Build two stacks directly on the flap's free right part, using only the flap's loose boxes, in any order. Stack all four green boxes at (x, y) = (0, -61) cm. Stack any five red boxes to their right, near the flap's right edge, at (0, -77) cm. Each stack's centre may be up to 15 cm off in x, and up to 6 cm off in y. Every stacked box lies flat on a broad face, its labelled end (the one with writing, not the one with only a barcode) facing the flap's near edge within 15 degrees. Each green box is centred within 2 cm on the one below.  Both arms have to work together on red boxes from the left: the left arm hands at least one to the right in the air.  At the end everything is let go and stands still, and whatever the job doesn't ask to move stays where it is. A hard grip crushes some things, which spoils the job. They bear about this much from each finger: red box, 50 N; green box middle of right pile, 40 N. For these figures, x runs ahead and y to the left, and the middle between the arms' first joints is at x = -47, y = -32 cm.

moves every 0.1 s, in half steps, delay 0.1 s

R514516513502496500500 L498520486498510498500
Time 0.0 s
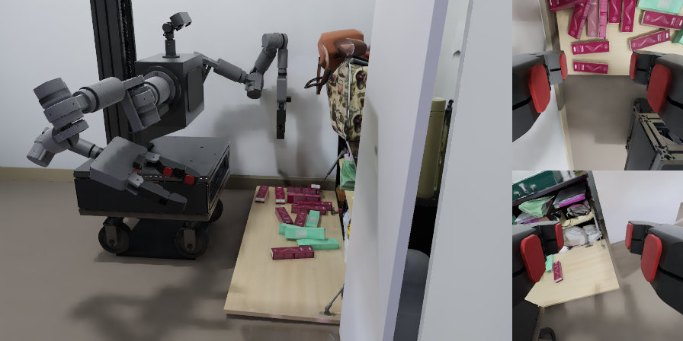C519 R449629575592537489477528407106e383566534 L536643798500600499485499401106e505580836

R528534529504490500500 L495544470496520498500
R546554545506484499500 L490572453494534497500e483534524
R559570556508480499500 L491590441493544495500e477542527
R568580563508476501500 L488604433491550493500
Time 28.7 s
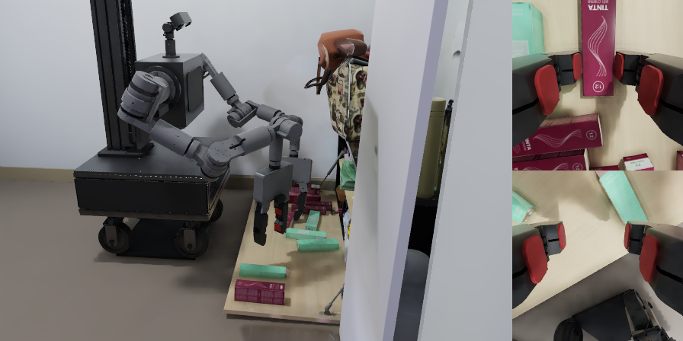C519 R517702647496600505426500433106e473606595 L543730737491596473404500529057e495614804

R498466573502558502500 L500500500500500502460
R498468569502552502500e506498554 L500500500500500500466
R498470565500548500500e504498550 L502498500500500500490
R497480543500536500500 L500478500
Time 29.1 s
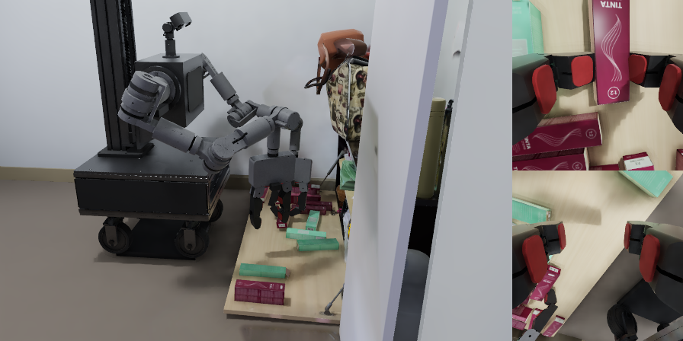C519 R517695660497600508407500464106e474605603 L543730738491596474404499529011e495614804

R499486528500522500500 L500456502
R500494514500510500500 L485442474500492500500
R500498504 L470438449500486498497
L451458425500480498497
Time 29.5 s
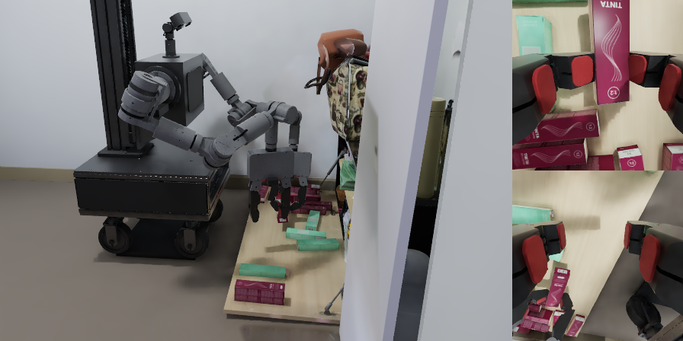C519 R517693665498600508402500478106e475605608 L540719732493596473403499524011e494615804

L439478410500474500497
L434482399500474500497
L438482403502474498497
L438482401502474498497
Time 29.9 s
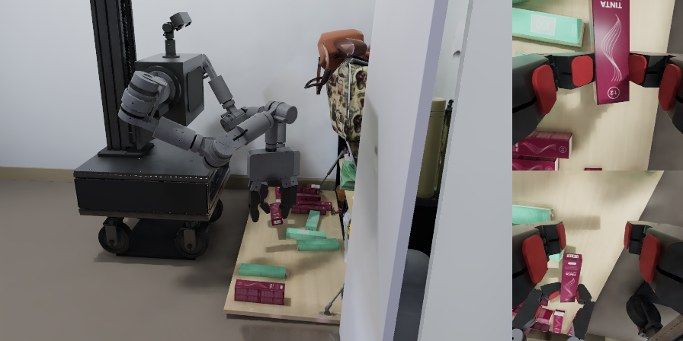C519 R517693665498600508402500478106e475605608 L527714712499596472400500504011e487621796

L440482400500474498497
L445482408500476498497e470504433
L450484419500478498497e474498437
L465488444500486498497
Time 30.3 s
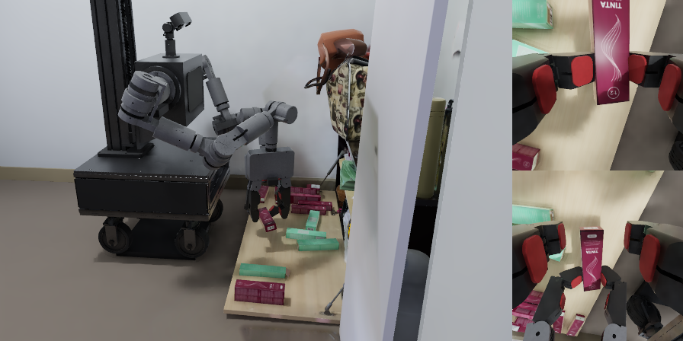C519 R517693665498600508402500478106e475605608 L516711694505596472401501488011e481624784

L478492464502492500497
L492496483
L500500496
hold
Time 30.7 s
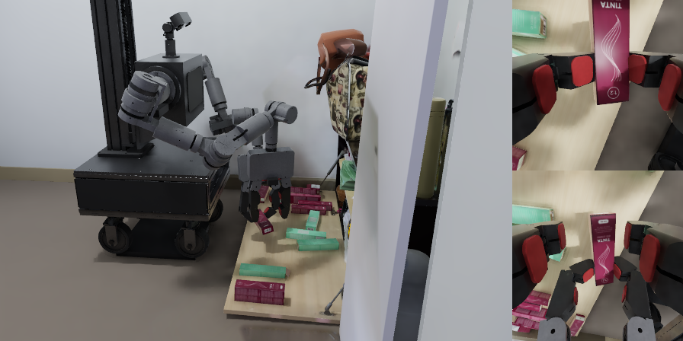C519 R517693665498600508402500478106e475605608 L512709687506596473402502482011e479623777

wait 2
R489520509502498498500
R478540519503496494500
R473554525505496491500
R471564528505496489500
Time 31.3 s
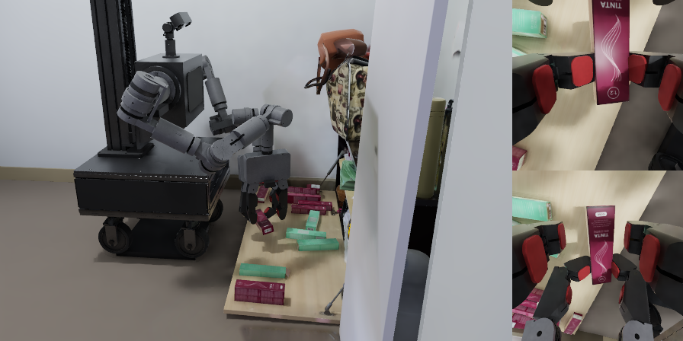C519 R513699669502599511403505475106e471611607 L512709688506596474402502482011e479623777

R482556516503498494500
R495540509
R500520502500500500460e503496494
R500506500500500500460e509490491
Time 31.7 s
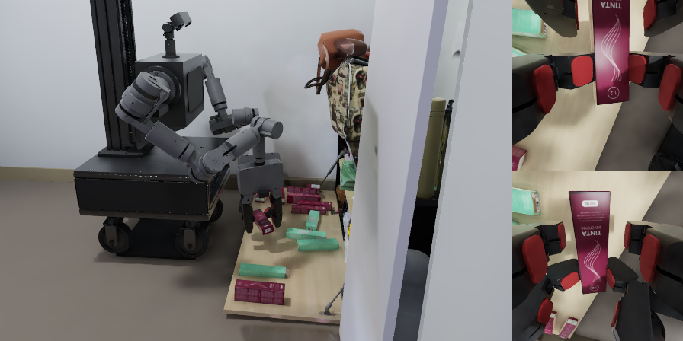C519 R511709672505599512404508474064e466617605 L512709688506596474401502483011e479623777

R498500500500500500460
R500500502500500500460
R500500500500500500463
R500500500500500500478
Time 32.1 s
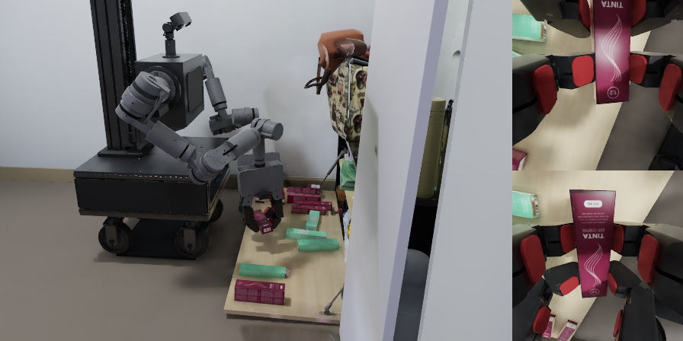C519 R511709670505599511404508474031e466616604 L512708686507596472401502483011e478623777

R502500502500500500481 L496494502500498500540
R504500502500500500481 L492486503500498500540
R508500499500500500481 L488486501500500500540
R510500497 L488486499500500500540
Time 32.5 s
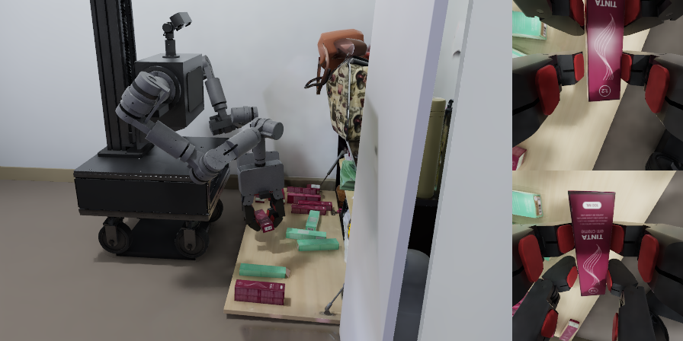C519 R512709671505599512404508474028e467615603 L511707687507596473402502482051e478623777

R513500476500500500484 L492492499500500500540
R515500454500500500485e504492461 L496498500500502500529
R508500469500500500485e505492471 L498500500500502500515e504498504
R513502442 L495492523
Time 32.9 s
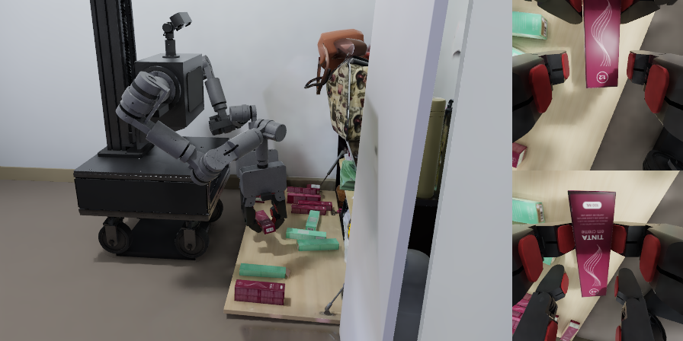C519 R513709666505599512403507475027e467615599 L510706687507596473402502482105e478624777

R520500411500496500490 L489484546
R517502385498480500490 L520492568
R510504378496466502490 L554502584498500498500
R502502381496456502490 L584510585
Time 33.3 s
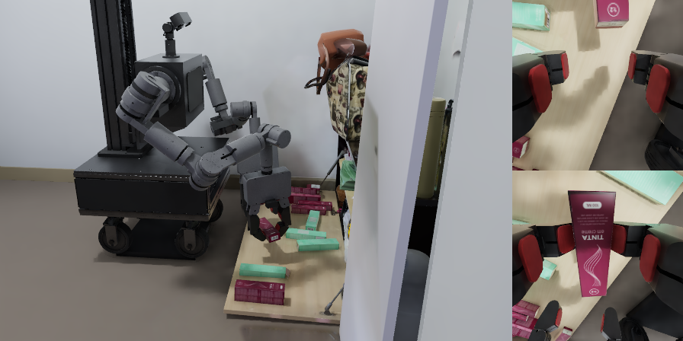C519 R516709644502599511408507461027e465613586 L514704700508596472402502482105e480625787

R497502388498448502490 L600522577498502498500
R495502390498446504490 L603522571496504498500
R495502388496446504490 L605520572496504498500
R495502390496446502490 L605520570496502498500
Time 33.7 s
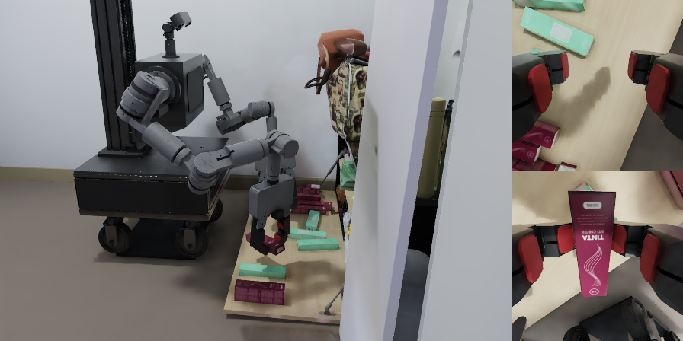C519 R516709623497599510426504432027e463609574 L533707714508595470401503483106e485624799

R495502392498446502490 L605520568496502496500
R495502392498446504490 L602518567
R495502392498448504490 L602518567496502498500
R496502400498452502490e494490481 L594518562496502498500
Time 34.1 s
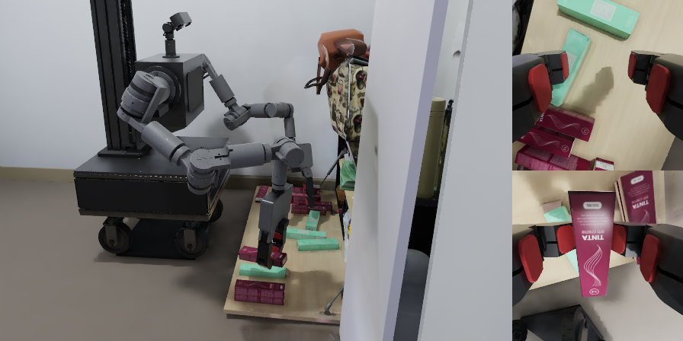C519 R515710597491599505464502407027e462604566 L558713730509594467401504485106e493617808

R495502410498458502490e494494485 L589514556496502498500
R497502438498470502490 L563508537
R497500458498480500490 L541502521
R499500478498490500490 L517502508
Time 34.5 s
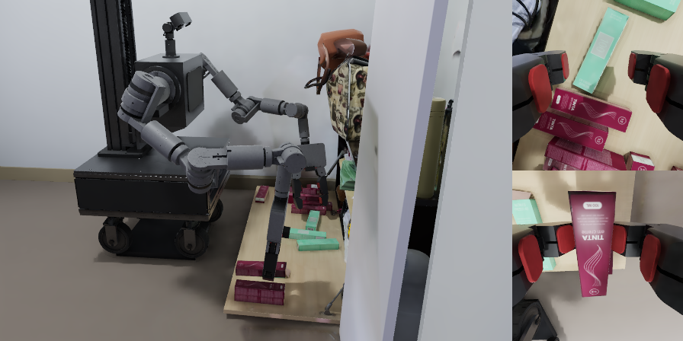C519 R514710584489599502485500401026e461602564 L571715740509593466401504485106e498609809

R501500494 L504500500e496504502
hold
hold
hold
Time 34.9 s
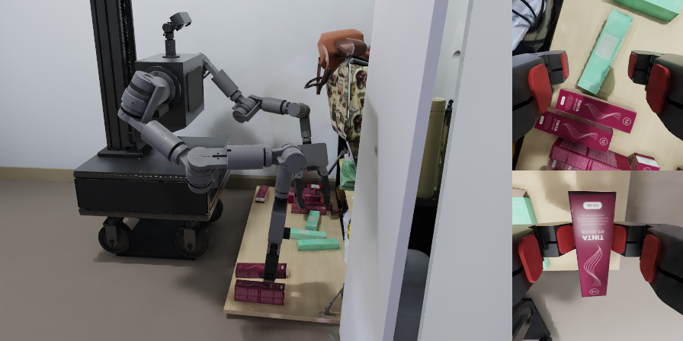C519 R514710582489599501487499401026e461601563 L573715740510593465401505485106e499608808

hold
L500522504500502498500
L501542506
R496518498500498502490 L498556504
R494534499501498506490 L500562500
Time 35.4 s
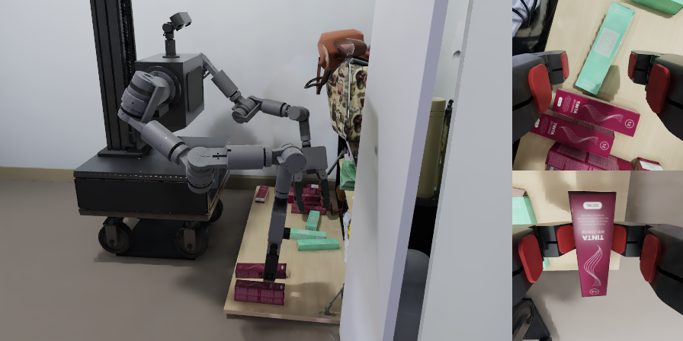C519 R514711582488599501488499401026e462602564 L573722741510593465401505486106e499609807

R496534500 L500548500
R498526502 L502530498
R498514502500500502540 L504512498500500500472
R500502500500500502540 L504498496498500500472
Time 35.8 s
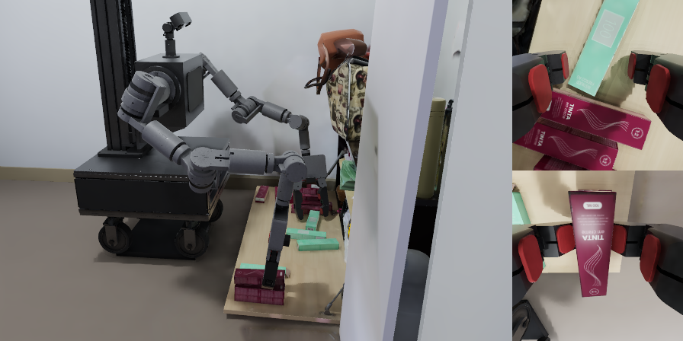C519 R513717582485599501488499401027e463603566 L573730741510593465401505487076e499608803

R500500500500500500540 L500500500500500500460
R500500500500500498540 L500500500500500500460
R500472500500500500540 L500500500500500500463
R500446500500500500517e503492494 L500500500500500500485
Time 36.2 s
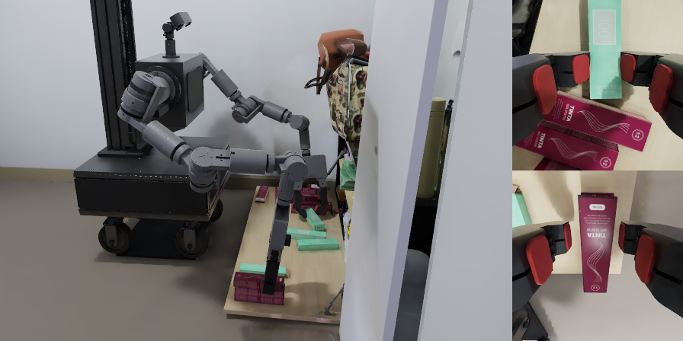C519 R513716582485599501489499401098e463602567 L573730741509593465401505486017e499608803

R503436540500516498500e504496502
R507434576500534498500
R509454610500546498500 L500476500
R509476626498552498500 L500450500
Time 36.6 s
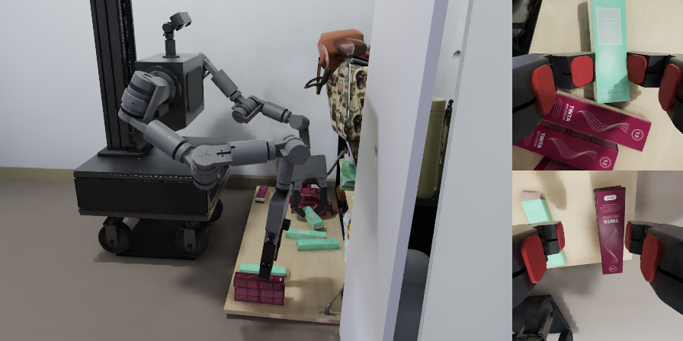C519 R514702595487599503466499406106e465602570 L572728741509593465401505487008e498609804

R510482634498554498500 L469444477
R508482636498554496500 L442446452
R509482632498554496500 L421462429498498500497
R508482634500554498500 L406482420
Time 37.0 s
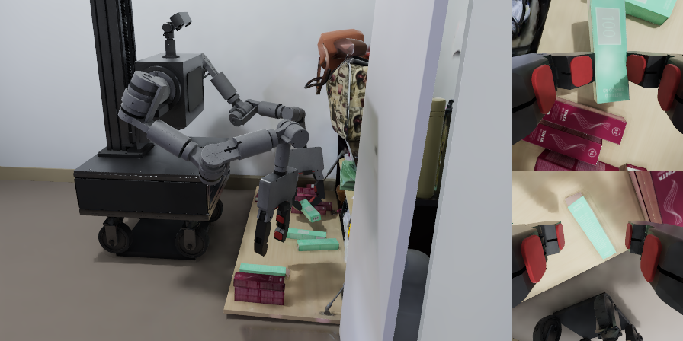C519 R516699621490599506435499424106e470604580 L565717733510593464401505486009e495614807

R510480634498556498500 L400490419500498502497
R510480636498556496500 L403486415e471530473
R509484626498550496500 L408486416500498502497e474524469
R508484616500546496500 L405486414
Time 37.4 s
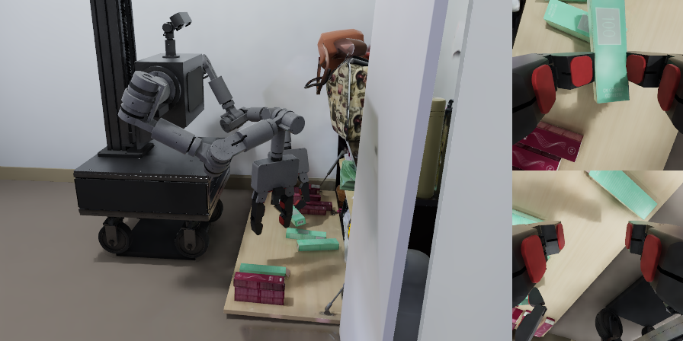C519 R517695652495600508408498461106e474604598 L543714713510593464401504484009e486624802

R506488584500534498500 L405484412498498502497
R505492556500520498500 L405484412
R503496526500510498500 L413488424
R501498508 L426486432500498500497
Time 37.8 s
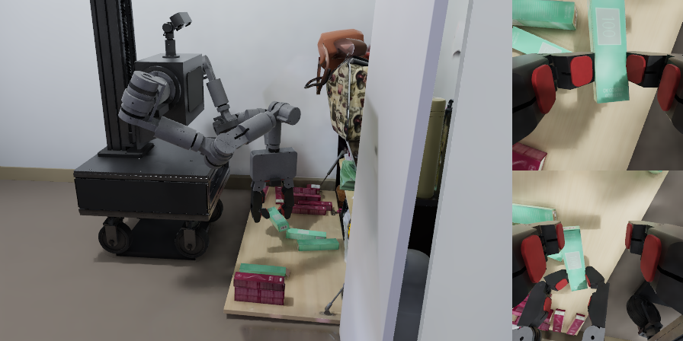C519 R519693666498600509403500477106e476603608 L523711695509593464401503483009e480628793

L446490450
L466494468
L484498486
L495498495
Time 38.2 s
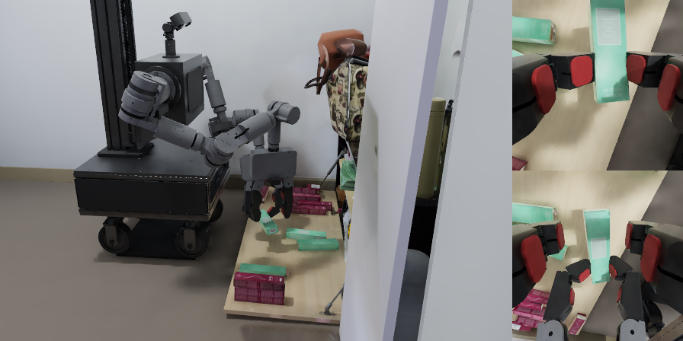C519 R519693666498600509403500477106e476603609 L515709688509593464402503482009e476629787

hold
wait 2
R491518511502498496500
R484538520503496492500
R481554524505494489500
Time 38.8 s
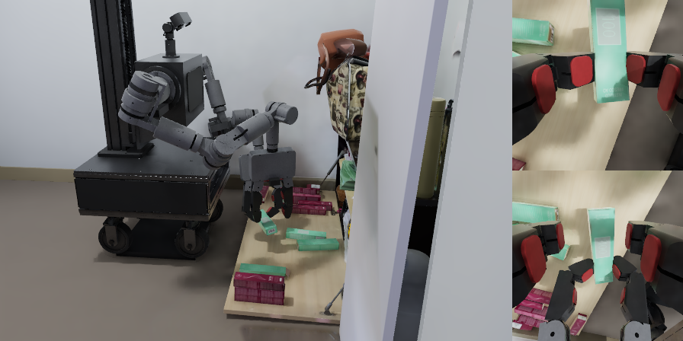C519 R518696668501599510403504476106e473607608 L515709687509593464402503482009e476629786

R477562529505494489500
R488552518501498494500
R497540506
R500520500500500500460e499500492
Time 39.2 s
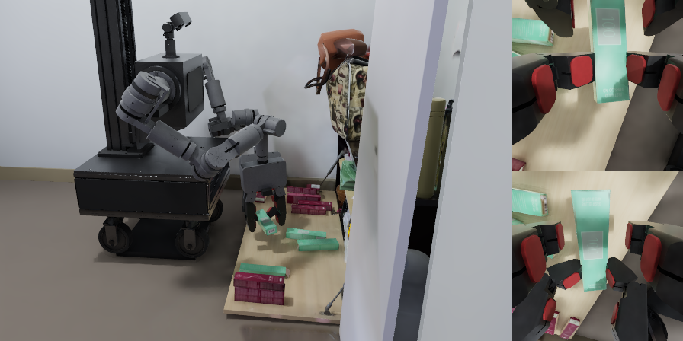C519 R514708671506599511404508474106e468614606 L515709687509593464402503482009e476629786

R500504502500498500460e505494489
R498500502500500500460
R500500500500500500460
R500500500500500500465
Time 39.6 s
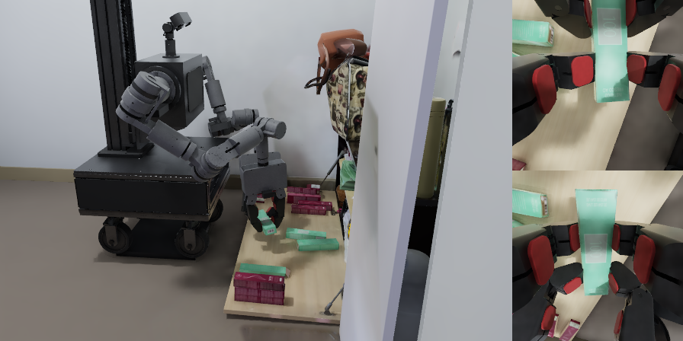C519 R515709671506599511404509474029e468614606 L514708686509592463401503483009e476629786

R498500502500500500483
R500500500500500500486 L495494505500498500540
R500500500500500500486 L491488507500498500540
R500500500500500500486 L487488506500498502540
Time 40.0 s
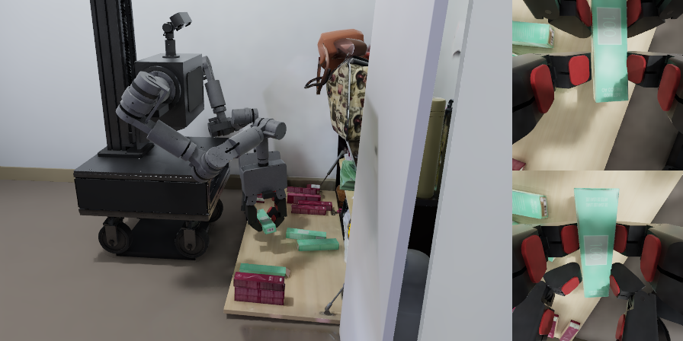C519 R515709671506599511404509475025e468614605 L513707687509592463402502482053e476629786

L484488502500500500540
R505500477 L482484522500500500540
R511500454 L485482546502500500525
R510506434500482500490e502492445 L487488580506504501533
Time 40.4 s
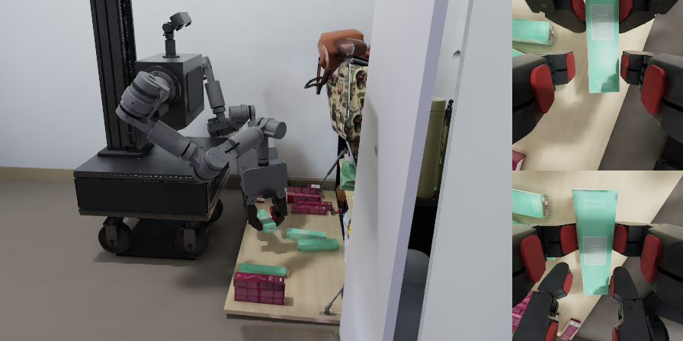C519 R516708668506599512404509474024e468614602 L510704692509593463402502481103e475630790

R507512423498464502490e503488439 L490496606510508501505
R505514423496454504490 L494506623516512500500e496510549
R502516431496448504490 L497514625518514502500e497508541
R501516436498446504490 L497518627520516502500
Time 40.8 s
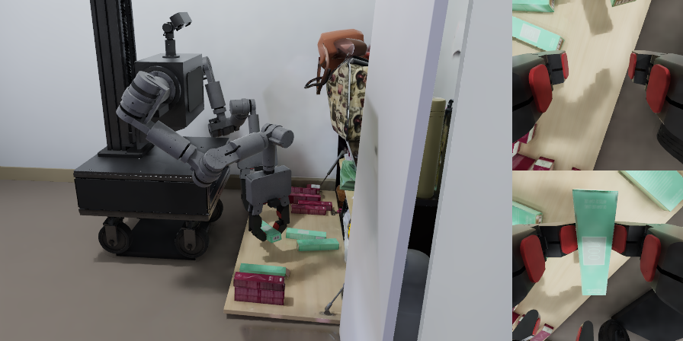C519 R516711653501599510415506448024e468612593 L510704713507595471401504487106e475632798

R499516440498448504490 L497516625520516502500
R499516438498448502490 L497514625518514502500
R501516437498446502490 L498514623518514502500e497500547
R500516434496446504490 L497516629520516502500e495500545
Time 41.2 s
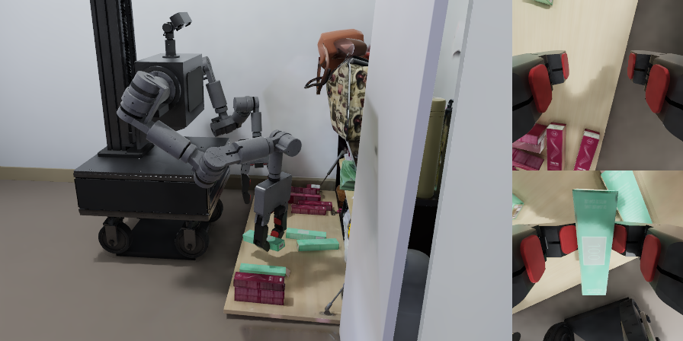C519 R516715638494600507447503416024e469608588 L509708743503599486400503500106e477631811

R501516436496448504490 L497514625520516502500
R499514444498452502490 L497516625520514502500
R500512450498458502490 L499516625518514502500
R500508464498470502490 L499516625518516502500
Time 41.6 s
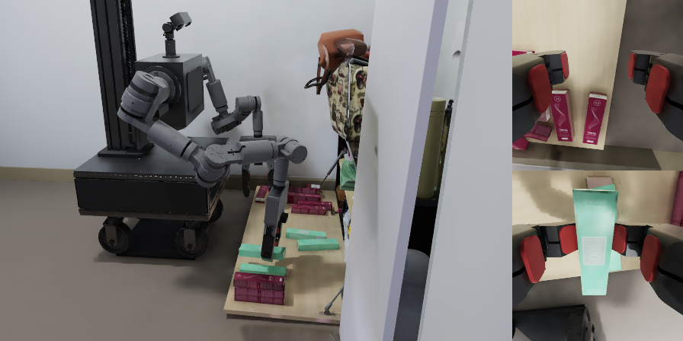C519 R516718627490599503476500403024e470606586 L509710766501600499400501510106e476630820

R501506478500482502490 L497514625520516502500
R501502490500492502490 L497514615518514502500e486492550
L498512603516512500500e483494544
Re495510507 L497510577512508501500
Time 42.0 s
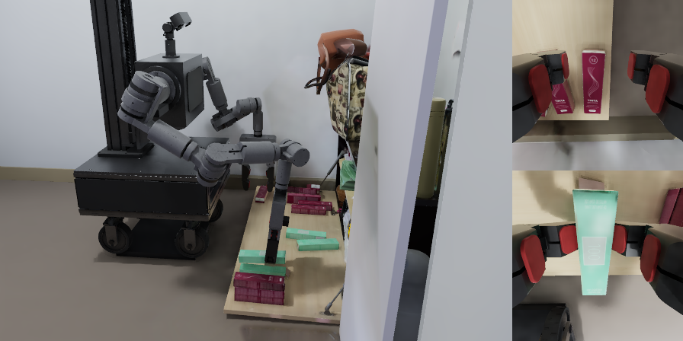C519 R516719622488599501487499401024e471605586 L508714794501599514402498521106e474628832

Re495512505 L500506548508506501500
L501502522
L501500506
hold
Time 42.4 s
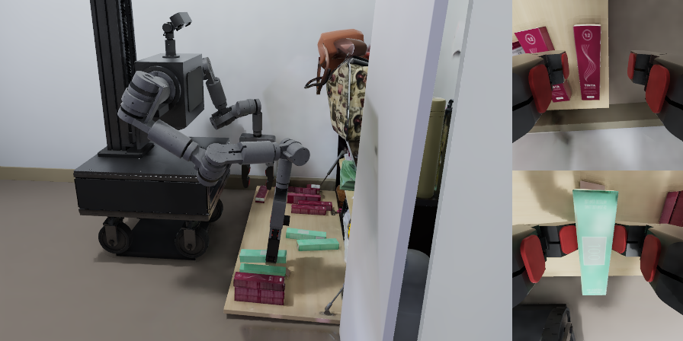C519 R517718622489599501488500401024e471606586 L508714801500598518403496523106e473627837

hold
hold
hold
hold
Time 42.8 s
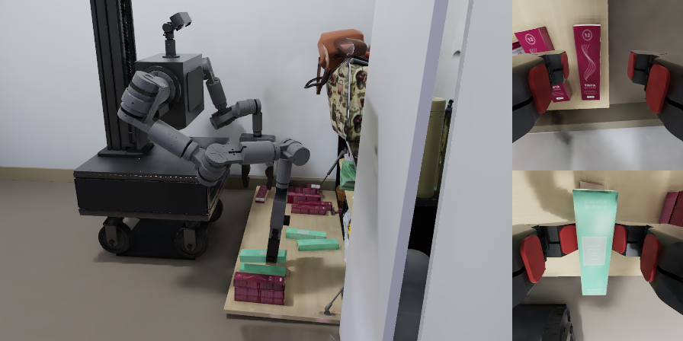C519 R517718622489599501487500401024e471606587 L508714801500598518403496524106e473627837

R502518500500498504490
R502534502501496508490
R502532504501498506490
R500526502
